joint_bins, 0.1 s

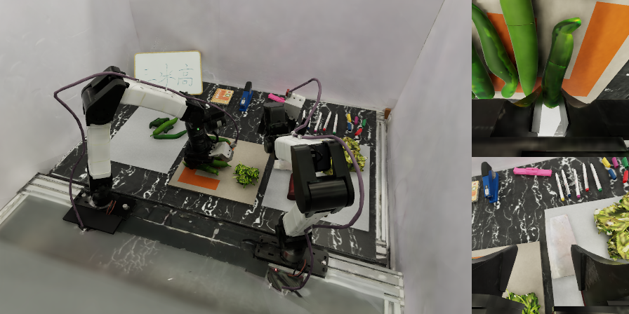R joints 28 73 36 11 28 21, 360 -195 142, 93 -5 -37, -11 -98 -14, 88. L joints -47 107 71 -51 2 36, 224 79 29, 2 -8 -100, -99 -12 -1, 22. Camera -427 -285 829, 66 21 -72, 30 -95 -1

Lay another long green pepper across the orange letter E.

128 128 128 128 128 128 255 128 128 128 128 128 128 0
